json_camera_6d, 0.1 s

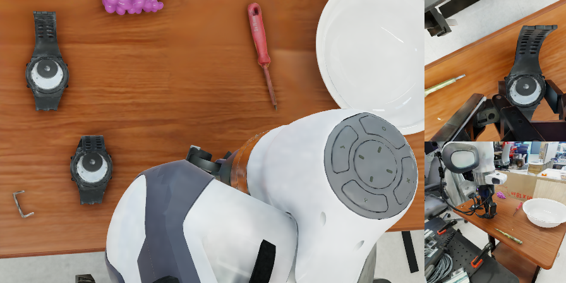R 14 53 712, -26 11 96, -90 -38 -20, 49. Camera 719, 27 -12 -96
{"arm": {"position": [0.014, 0.053, 0.712], "rotation": [-0.345, 0.918, -0.197, -0.903, -0.382, -0.198], "gripper": 0.049}}

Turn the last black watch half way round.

{"arm": {"position": [0.009, 0.060, 0.703], "rotation": [-0.766, 0.575, -0.288, -0.583, -0.810, -0.063], "gripper": 0.009}}
